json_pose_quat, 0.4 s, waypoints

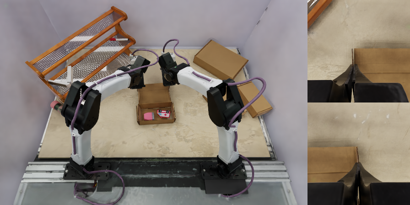R 449 -77 69, 60 0 -80, 10 -99 8, 0. L 432 97 68, 60 6 -80, 9 -100 -1, 1. Camera -114 13 861, 48 -1 -88, 0 -100 1
{"right": {"position": [0.449, -0.077, 0.069], "rotation": [0.021, 0.947, 0.058, 0.314], "gripper": 0.000}, "left": {"position": [0.432, 0.097, 0.068], "rotation": [0.021, -0.947, -0.039, -0.318], "gripper": 0.001}}

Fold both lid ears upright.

{"right": {"position": [0.450, -0.078, 0.071], "rotation": [0.025, 0.947, 0.055, 0.317]}, "left": {"gripper": 0.000}}
